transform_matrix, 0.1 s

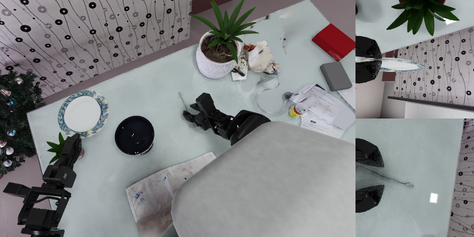R 434 -91 18, 67 27 -69, 37 -93 0, 34. L 408 334 194, 87 -40 -30, 27 -12 95, 3. Camera 152 62 858, 29 -10 -95, -34 -94 0
right matrix: 0.643 0.372 0.670 0.434 0.261 -0.928 0.265 -0.091 0.720 0.004 -0.694 0.018; gripper: 0.034
left matrix: 0.420 0.272 0.866 0.408 0.908 -0.121 -0.402 0.334 -0.005 0.955 -0.298 0.194; gripper: 0.003

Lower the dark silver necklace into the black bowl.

right matrix: 0.642 0.370 0.671 0.435 0.261 -0.929 0.263 -0.089 0.721 0.006 -0.693 0.011; gripper: 0.032
left matrix: 0.420 0.272 0.866 0.408 0.908 -0.120 -0.402 0.334 -0.006 0.955 -0.298 0.194; gripper: 0.000
